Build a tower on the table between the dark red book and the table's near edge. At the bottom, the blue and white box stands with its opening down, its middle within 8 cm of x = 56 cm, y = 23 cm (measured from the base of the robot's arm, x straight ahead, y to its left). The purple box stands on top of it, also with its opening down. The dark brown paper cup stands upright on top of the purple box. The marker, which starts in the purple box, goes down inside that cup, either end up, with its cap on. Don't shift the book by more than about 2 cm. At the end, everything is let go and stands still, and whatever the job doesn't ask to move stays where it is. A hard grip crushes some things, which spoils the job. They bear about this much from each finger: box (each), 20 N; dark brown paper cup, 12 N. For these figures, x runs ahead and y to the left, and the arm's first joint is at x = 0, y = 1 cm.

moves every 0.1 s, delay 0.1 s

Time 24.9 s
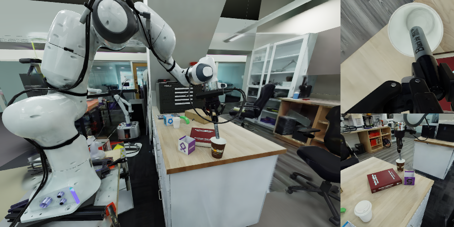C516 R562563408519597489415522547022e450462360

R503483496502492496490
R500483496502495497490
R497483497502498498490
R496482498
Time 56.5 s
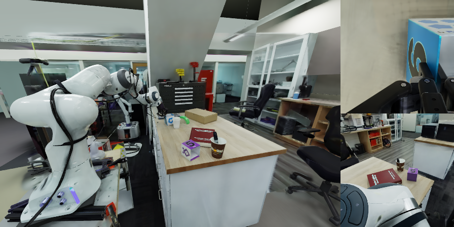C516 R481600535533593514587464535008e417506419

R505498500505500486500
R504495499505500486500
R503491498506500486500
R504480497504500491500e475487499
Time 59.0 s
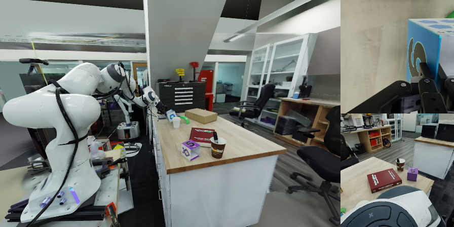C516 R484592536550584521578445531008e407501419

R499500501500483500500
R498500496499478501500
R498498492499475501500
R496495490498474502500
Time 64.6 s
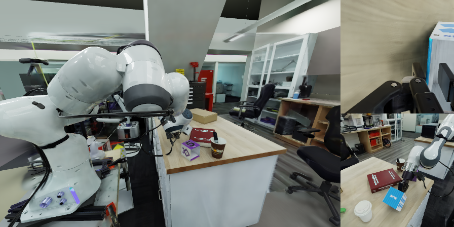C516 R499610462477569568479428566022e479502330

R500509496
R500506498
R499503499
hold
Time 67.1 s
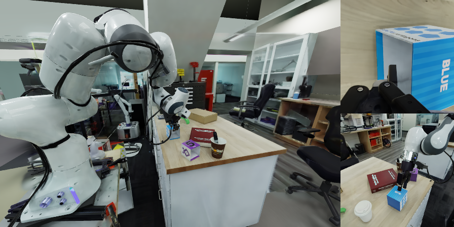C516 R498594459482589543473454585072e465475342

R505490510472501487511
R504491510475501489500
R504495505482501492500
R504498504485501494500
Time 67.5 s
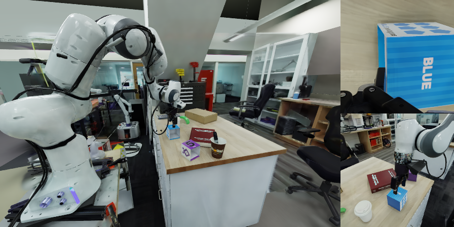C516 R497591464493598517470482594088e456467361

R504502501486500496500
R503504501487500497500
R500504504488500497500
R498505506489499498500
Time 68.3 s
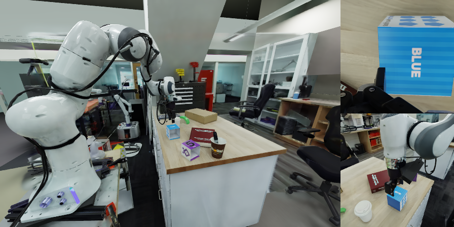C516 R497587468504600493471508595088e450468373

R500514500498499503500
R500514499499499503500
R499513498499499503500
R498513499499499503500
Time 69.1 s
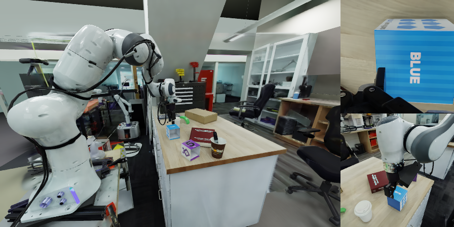C516 R497590468502600490471510595088e452471375

R501498500
R500497499
R500498499
R499499499
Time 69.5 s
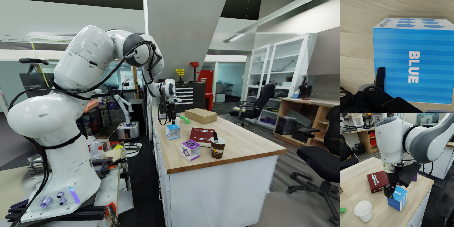C516 R497590469502600490469510595088e452472376

R499499499
R499499499
R499499499
R499499499
R499499498
R501506498
R503512497
R504517498
R502516499
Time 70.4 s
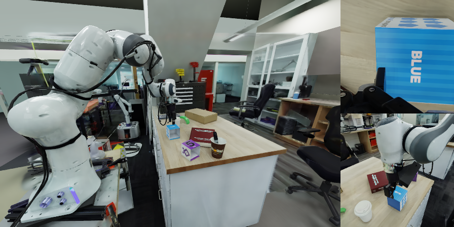C516 R497591468502599490470511595088e453472376

R502517501
R502516503
R503515505502499499500
R503515506503499499500
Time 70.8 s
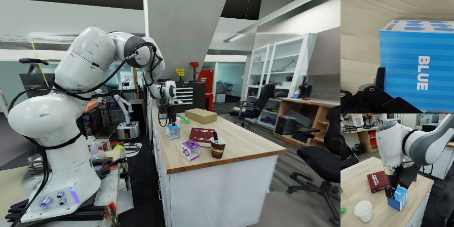C516 R498594466501599488470512595088e453473376

R503515506503499499500
R502516506503499499500
R502514506503499499500
R501512506503499499500
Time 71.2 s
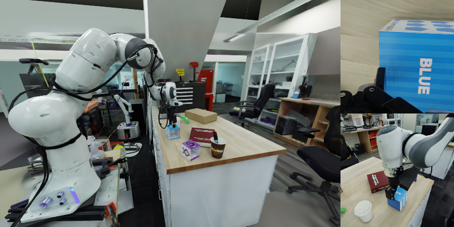C516 R498597466502599488469512594088e454474377

R501509506
R501507506
R501506506
R501506505
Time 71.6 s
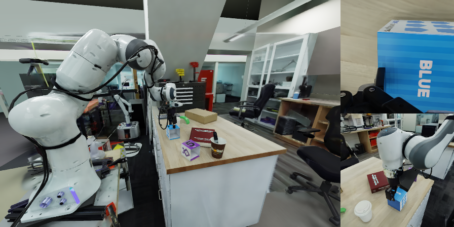C516 R498598466502599488468512594088e455475377

R501506504
R500505502
R500503501
R499503500
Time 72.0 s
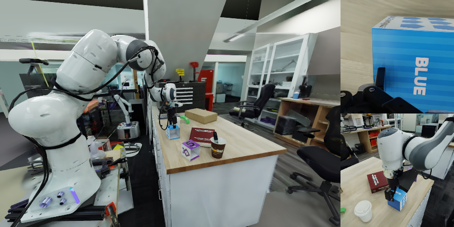C516 R499599468503599490468510594088e455475377

R499503500
R499503500
R499503500
R499503500
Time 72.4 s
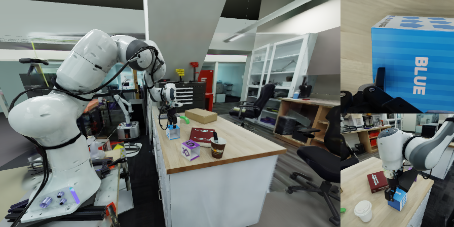C516 R499599468503599490468510594088e455475377

R499503500
R499503500
R498503500
R498503500
R500502495502501502500
R502502490505501502500
R503501485508501503500
R504501479510501505500
R504501474511500506500
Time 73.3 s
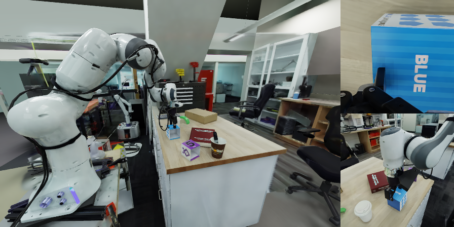C516 R499598468503600495469505595088e455474375

R504501470512499507500
R504502469514498507500
R502502470515498508500
R500502472516498508500
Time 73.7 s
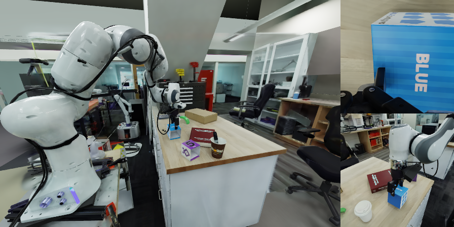C516 R502597463498600509470491595088e457471366

R498500475515498507500
R496498479514498507500
R494494483514497506500
R495493483513497506500
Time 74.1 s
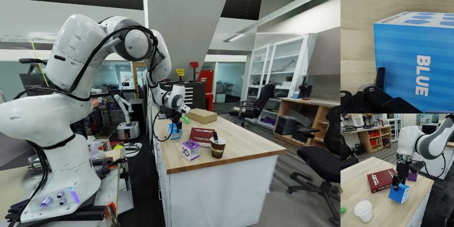C516 R505597456493597524471475592088e460470355

R497492483512498506500
R499493482511498505500
R500494483510498505500
R500495483509498504500
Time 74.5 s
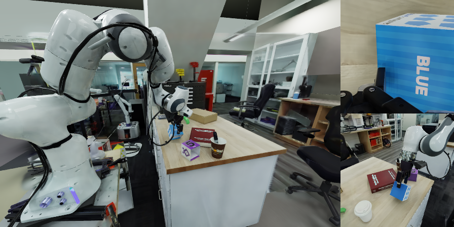C516 R505597451489593535472463589088e462471346

R500495483508498504500
R500494484506498503500
R500493486504498502500
R500493488502498502500
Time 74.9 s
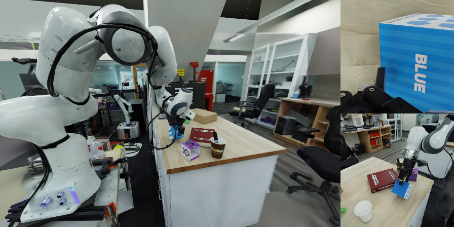C516 R507597446487590541473456586088e464473338

R499492494
R499491495
R499490494
R500490491501498501500
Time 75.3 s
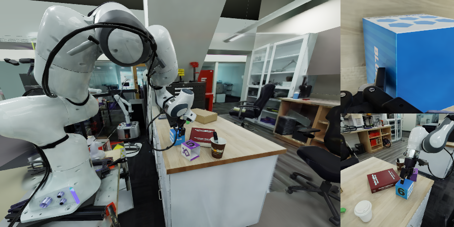C516 R507597444486589543473455585088e464473335

R500490490
R500491491
R498492494
R497492497
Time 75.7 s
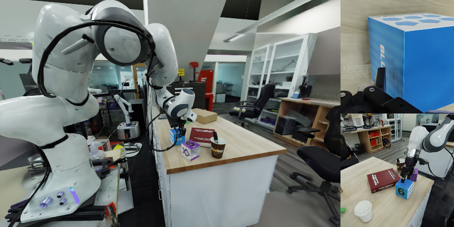C516 R508597442486589543474455585088e464473334

R497492498
R498492499
R498492498
R498493497
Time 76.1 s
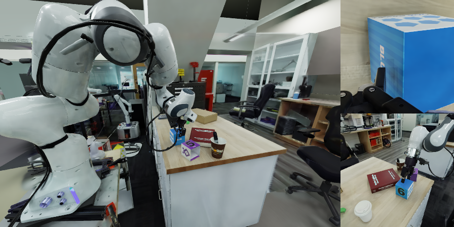C516 R508596442486589544473454585088e464473333

R498495496
R499497496
R500498497
R501499498
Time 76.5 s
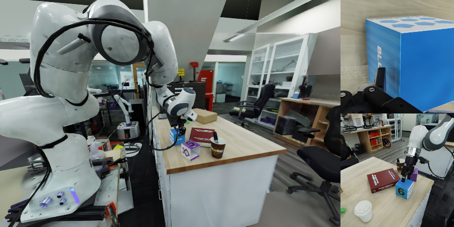C516 R507595441484588544473453584088e463473332

R501499498
R502499499
hold
hold
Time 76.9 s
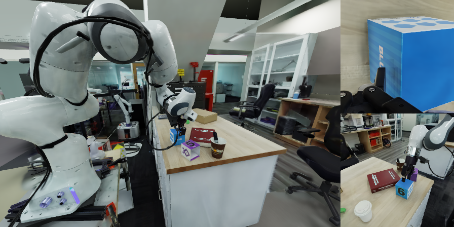C516 R507595441484589543472454584088e463472332

hold
hold
hold
hold
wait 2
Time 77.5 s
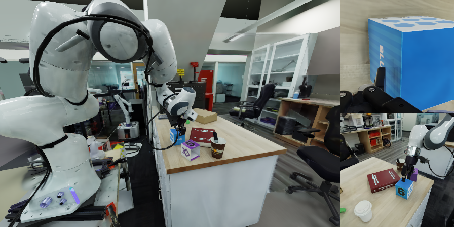C516 R507594441484589543472454584088e463472333

hold
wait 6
R501486499
R502472497
R504466491498507498500
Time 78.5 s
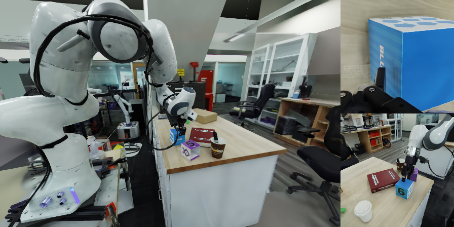C516 R508594441484589543472454584088e462471333

R505465483496513497500
R504478476493519495500
R500491472491523494500
R500501471490525493500
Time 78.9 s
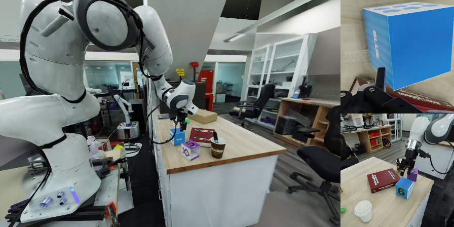C516 R511585439491590543482456588088e456465334

R500505471489526493500
R503506471489527492500
R504505473490527491500
R504503474490527491500
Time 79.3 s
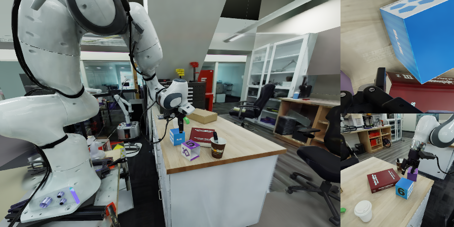C516 R512587433505594535504465594088e447458342

R502503474490527491500
R501504474490526492500
R500505474491526492500
R498508475492526493500
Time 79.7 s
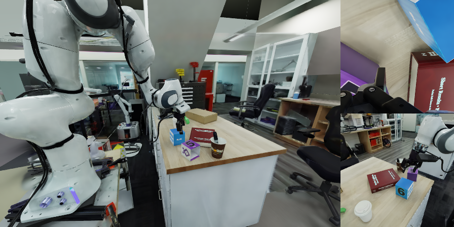C516 R516587427521595521527474593088e438453353

R497512474492526494500
R495515474492525495500
R495518473491525496500
R497518473490525496500
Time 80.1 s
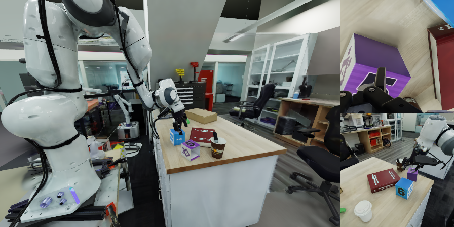C516 R518586421533594507549476584088e433452357

R499517475490524496500
R499516481492517498500
R499517484493514498500
R499518484494512499500
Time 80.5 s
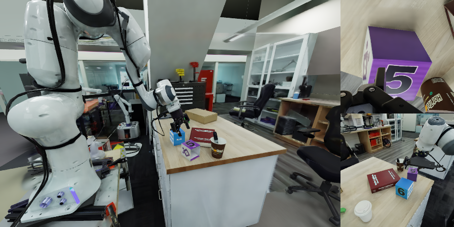C516 R519587416538592493567478571088e432452359

R498520484493512499500
R497521486494510500500
R497522487493510500500
R498524487493510500500
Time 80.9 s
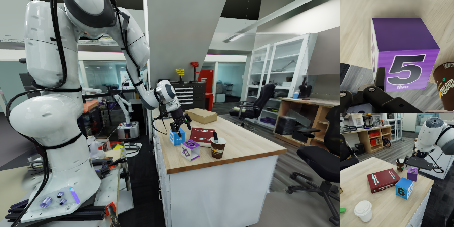C516 R519586412539591484575478562088e431452360

R498525489494508500500
R498525492495504501500
R497524494496501502500
R497523495496499503500
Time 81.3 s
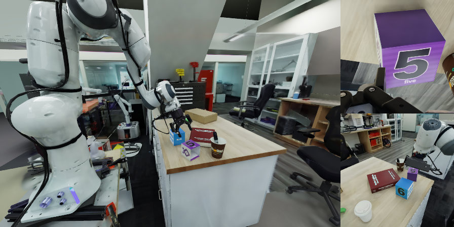C516 R520587411539589478580478555088e432453361

R497522496496499503500
R496522496497498503500
R496521497497498503500
R497515499
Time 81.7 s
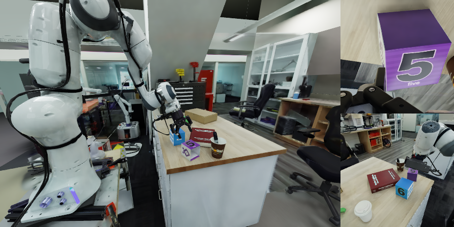C516 R519589409538589476581480556088e433453362

R499508500
hold
R501497501
R500496500
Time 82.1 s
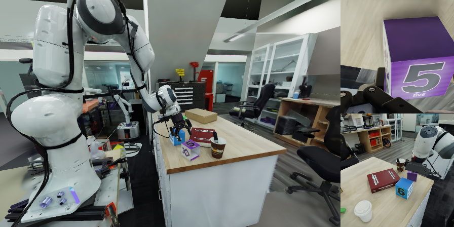C516 R519593410537590475580483557088e436455363

R499497499
R499497498
R499498497
R499498497
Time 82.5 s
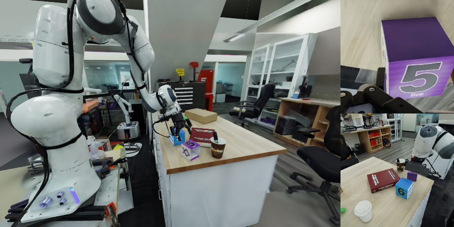C516 R519593410537590475580482557088e436455363

R499498498
R498498499
R498498499
R498498499
R498498498
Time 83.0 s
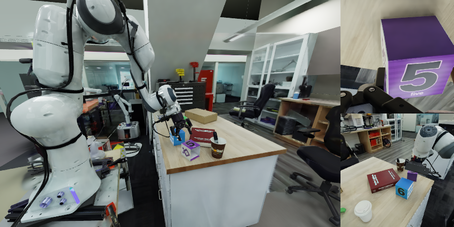C516 R520593410537590475580482557088e436455363

R498499498
R497500498
R498500498
hold
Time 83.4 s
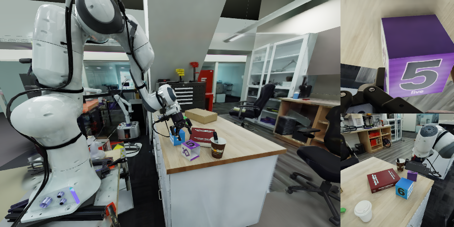C516 R519592409537589475580482557088e436455363

hold
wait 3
R501503498500501500500
R502506495500502500500
R503511493
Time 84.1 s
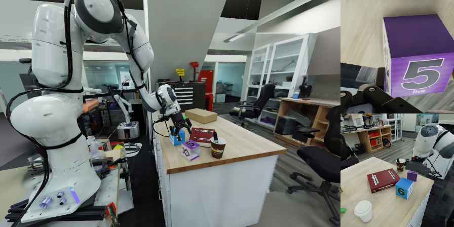C516 R519592409537589475580482557088e435454363

R505516493
R506519495
R508521498
R510520503
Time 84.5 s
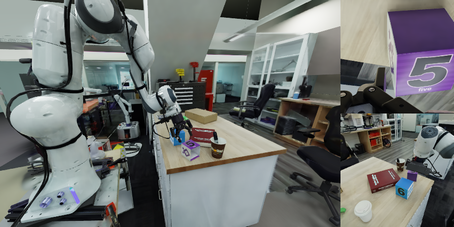C516 R519594406537589473581483556088e436455363

R513518507
R515514510503501500500
R515514510503501499500
R514516509503500499500
